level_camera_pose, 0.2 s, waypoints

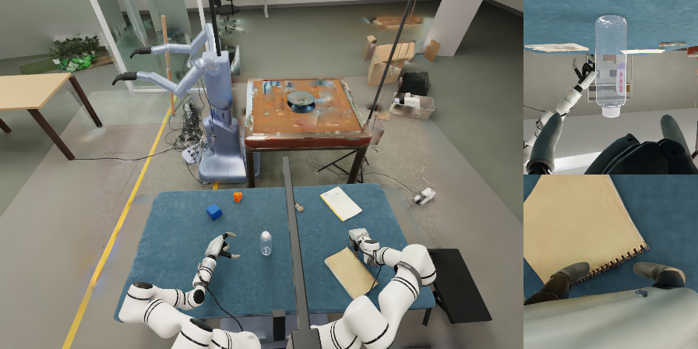R 428 1193 565, -2 93 -36, 7 36 93, 51, tips 4 93 129, -4 138 140, -16 84 83, -30 82 72, -46 85 63. L -150 1101 545, 93 24 26, -27 0 96, 91, tips 25 70 142, 32 150 143, 36 81 84, 45 81 68, 59 83 57. Camera 1236, -2 74 67, 100 3 0
R607798391498593464507536593051t500500500i500500500m500500500r500500500l500500500 L463775386593524526473500596091t500500500i500500500m500500500r500500500l500500500

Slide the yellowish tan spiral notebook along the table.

R607800391498593464507536593058i500499500 L462775386593524526473500596098t500501500i500499500
